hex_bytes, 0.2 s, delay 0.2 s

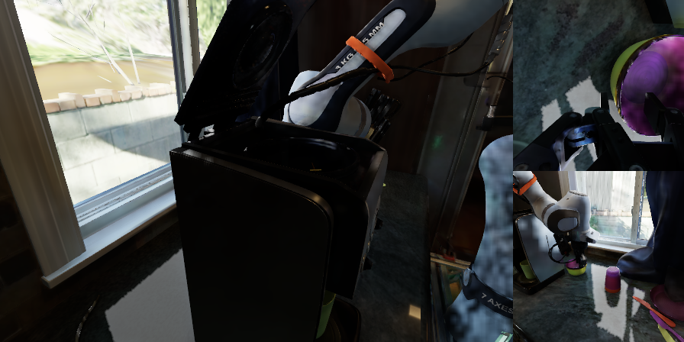R 32 366 548, -27 95 -15, -83 -30 -47, 40. Camera 446, 0 39 92, 100 0 0

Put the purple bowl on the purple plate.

7FF7FE8058008008008C5
